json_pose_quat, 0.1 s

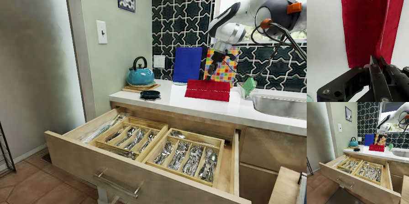R 604 -421 121, 25 17 -95, -24 97 11, 9. Camera 131 530 310, 68 -66 -33, -70 -72 0
{"arm": {"position": [0.604, -0.421, 0.121], "rotation": [0.136, -0.110, 0.982, 0.071], "gripper": 0.009}}

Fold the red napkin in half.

{"arm": {"position": [0.632, -0.446, 0.087], "rotation": [0.146, -0.132, 0.978, 0.073], "gripper": 0.000}}
